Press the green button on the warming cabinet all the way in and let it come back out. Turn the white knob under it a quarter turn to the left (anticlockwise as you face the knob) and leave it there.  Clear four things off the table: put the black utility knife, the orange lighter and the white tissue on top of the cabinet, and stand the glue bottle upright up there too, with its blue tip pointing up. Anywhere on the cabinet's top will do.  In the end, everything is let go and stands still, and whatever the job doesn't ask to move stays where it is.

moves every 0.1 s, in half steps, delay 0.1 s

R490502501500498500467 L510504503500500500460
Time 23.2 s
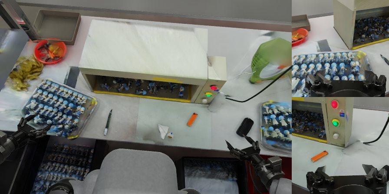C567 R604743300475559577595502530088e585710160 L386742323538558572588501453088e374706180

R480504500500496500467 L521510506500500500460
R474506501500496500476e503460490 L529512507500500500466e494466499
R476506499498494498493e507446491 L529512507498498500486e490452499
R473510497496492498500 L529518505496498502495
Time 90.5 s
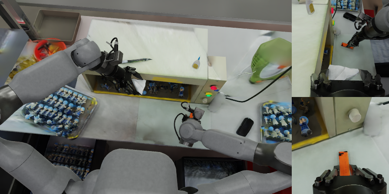C567 R566780334522586546590500457024e617670261 L499711347562578496493500400072e391632287

R500500500500500500478
R500500500500500500478
R498490500 L499490508
R496478500 L498482514
R494470503500496500490 L499476522502498500490
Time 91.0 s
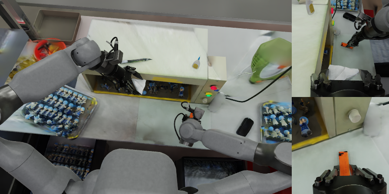C567 R566779334522586546590500457024e617669261 L499710348562578495492500400072e391631287

R493470505500492500490 L501476524
R493470505500492500490 L502474522500498500490
R490470503500492502490 L502474522
R491470505500486502490e514512464 L503476524502498500490
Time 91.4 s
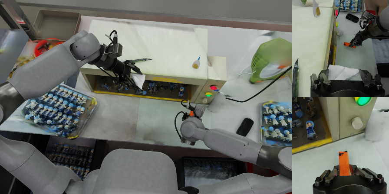C567 R564773335519586547593500462024e618669256 L499706352562578496494500400072e393630288

R489472505500478500490e517518458 L503478526
R489470507500476500490 L505480526500498498490
R487470508500476502490 L505482528e523490505
R487470510502478502490 L505484528e525490505
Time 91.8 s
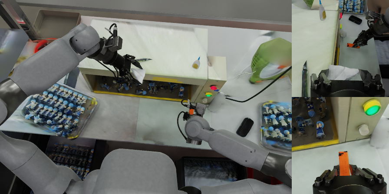C567 R562768336512587548597500476024e621671249 L499702357562578497495500400072e396630289

R489472507502478500490 L501486530502498502490
R489472507500476500490 L502488532
R489472507500474500490 L501492530
R491470511502476500490 L502492532500498500490
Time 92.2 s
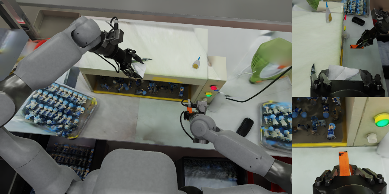C567 R560763337503587549600500494024e623673242 L500700362562578498496500400072e400628291

R491470511502476500490 L502494532
R491470511502476500490 L502496532
R491470511502476502490 L502496532500498500490
R491470509500476502490 L502498532
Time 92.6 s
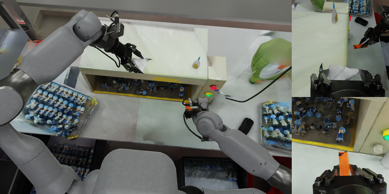C567 R557758339493587549599500513024e623674237 L500699368562578498497500400072e404629294

R493470509500476500490 L500500532
R497468510502478498490 L500502532502498500490
R499470510502478498490 L500502532
R497474508500478498490e472422499 L500502532
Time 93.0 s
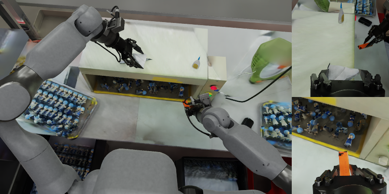C567 R554752340483586548595501531024e621663236 L500699374562578499498500400072e407631298

R497474508500478498490e472432501 L497504530500498500490
R497472508502478498490 L498504532
R495472509502480500490 L498506532
R493474509500480500490e478456504 L498506532
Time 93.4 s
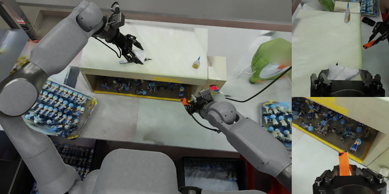C567 R552747341476586544588501547024e616652236 L500700380562579500499500400072e410633301

R495474509500480498490e471448509 L497506530500498500490
R497472510500482498490 L497508530
R493472509500482500490 L497508530
R491472511502482500490e471456509 L497510530500498500490
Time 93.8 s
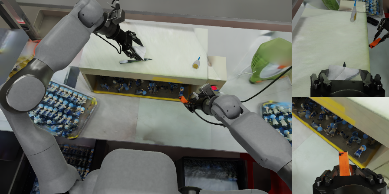C567 R550742342470587540580501560024e612644237 L500701386562579500500500400072e413636305

R493474509502484500490e461444510 L497510530
R497474506500486498490 L497510530
R495472507500486498490 L497512530
R491470509502484500490e465458512 L497512530500498500490e506526519
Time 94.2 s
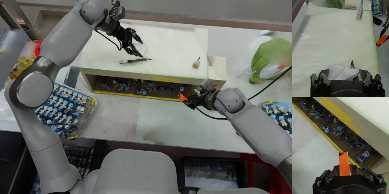C567 R548737343465587536572501569024e606636239 L500703391562579500500500400072e416639308

R491472509502484500490e455450513 L497512528e504526520
R497474508500488498490 L501508524
R495474507500488498490 L501508524
R493472507502488500490e469470510 L500508518
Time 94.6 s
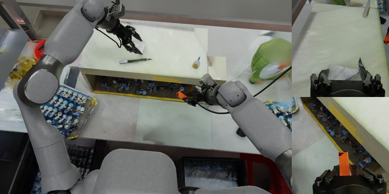C567 R546731344461587532564501577024e600629241 L499706396562579500501500400072e418644312

R493470507502490500490e463466508 L501506512
R495470507500492498490 L501504508
R493470509500490500490 L501506508
R491470509500490500490 L499506508502498500490
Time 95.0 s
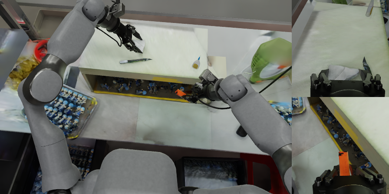C567 R544726345459587528558501581024e595624242 L499708399562579501501500400072e420646314

R493472507500492500490 L499506508e493512505
R493474507502492500490e478484504 L499504508e495514507
R495480507502494500490e478484504 L503500508
R496482504500496500490 L499500508
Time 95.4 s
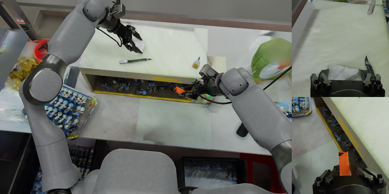C567 R543720346457587526552500585024e592622244 L499709400562579501502500400072e419647315

R494482505500496500490 L499502508
R495482507502496500490 L501502506
R494484505502496500490 L502504504
R494484505500496500490 L500502504
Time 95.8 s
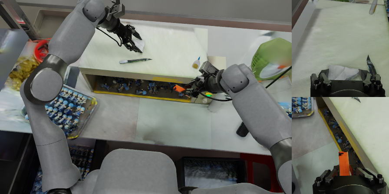C567 R542717347456587525550500587024e590621244 L499710401562579502502500400072e420648315

R494486505
R496490504 L502500504
R496490502500498500490 L502502502
R494490505 L502502502
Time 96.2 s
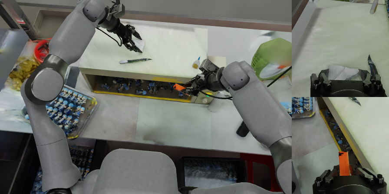C567 R541715347456587524549501587024e590621245 L499710401562579502502500400072e420649316

R497490506 L500502502e494512505
R494490503500498500490 Le493512505
R494490503 L502500502
R496490504500498500490
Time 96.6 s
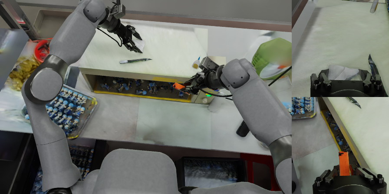C567 R540713348456587523548501588024e588620245 L499711401562579502502500400072e419650316

R496490504e488492503 L498502502
R496490504502498500490e488492503
R496494502
R496494502 L500500502
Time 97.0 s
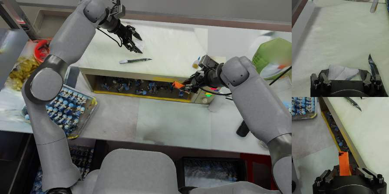C567 R540712349456587523546500589024e587619246 L499712401562579501502500400072e419650316

R496492504500498500490 L500502504
R494490505 L498504504
R496494504 L498502502
R498496502
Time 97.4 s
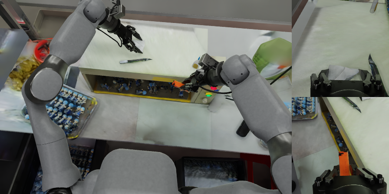C567 R540711349456587523546500589024e587619246 L499712401562579501502500400072e419651316

hold
hold
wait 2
R496498500 L498502502500500500516
R496494502 L498500502500500500516
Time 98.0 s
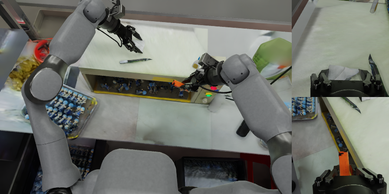C567 R539711349456587523546500589024e586619247 L499712402562578502502501400073e419651316

R493490509500498502490 L498492500500500500513
R491486513500496502490 L498482498
R490484517 L496474498
R489484523500496500490 L494470497
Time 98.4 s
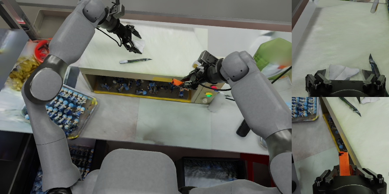C567 R538709351455586522544501590024e585619249 L498711402562579502502501400087e419650316

R489484523 L493472495
R489486525502496500490 L495472494
R489488525 L493474495
R489494527500496500490 L493474493
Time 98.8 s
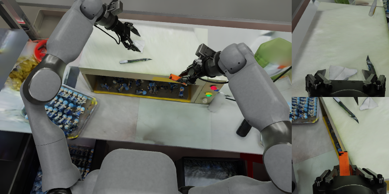C567 R536706356454587521542500591024e583618253 L497706401562579502502501400087e419649315

R489494527 L493474491
R489494529 L491472491
R487494530500498500490 L491474491
R487494528500496500490 L491474491
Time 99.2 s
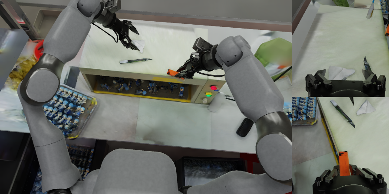C567 R534705361454587519540501592024e581619259 L496702400562579502502501400087e418647314

R489496529e499512528 L491474491
R489498529e501514528 L493472491
R491502527500498500490 L495474491
R496500517 L497482494
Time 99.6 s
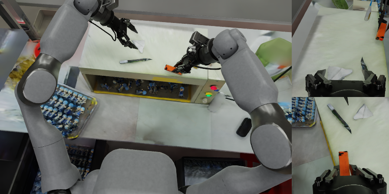C567 R531705366454587519538501592024e579620264 L494698399562579502502501400087e417645313

R496502517 L498484496
R494502519 L498482496
R492506519500498500490 L498480498
R492502519 L502482496
